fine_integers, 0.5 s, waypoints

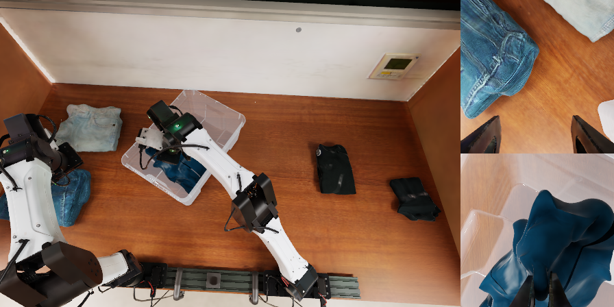R 357 189 162, 12 43 -89, 99 -8 10, 9. L 264 437 230, 29 29 -91, 72 -70 0, 50. Camera -1 -30 893, 45 1 -89, 5 -100 2
35685,18918,16193,-20705,-19538,-5779,923,26412,43692,23009,-26976,-11372,-5756,5047

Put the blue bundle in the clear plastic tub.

34928,19341,12940,-21010,-19658,-4768,0,26435,43668,23012,-26994,-11356,-5761,5011
